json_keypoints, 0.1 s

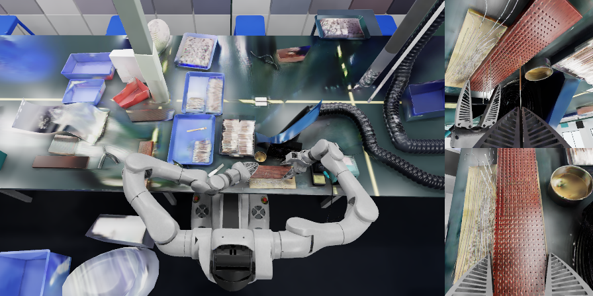R 450 -300 26, 1 43 -90, 100 -3 0, 76. L 438 -132 137, 54 -64 -54, 81 58 12, 0. Camera -110 17 1393, 46 2 -89, 1 -100 -2
{"right": {"points": [448.6, -351.2, 134.7, 401.8, -298.9, 26.1, 497.8, -301.4, 26.0]}, "left": {"points": [373.4, -55.2, 201.7, 446.5, -126.6, 137.9, 430.2, -138.3, 135.6]}}

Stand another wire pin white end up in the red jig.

{"right": {"points": [448.6, -351.3, 134.9, 403.7, -299.1, 26.3, 495.9, -301.5, 26.2]}, "left": {"points": [348.6, -66.0, 182.3, 430.0, -138.8, 131.6, 415.0, -152.1, 130.5]}}
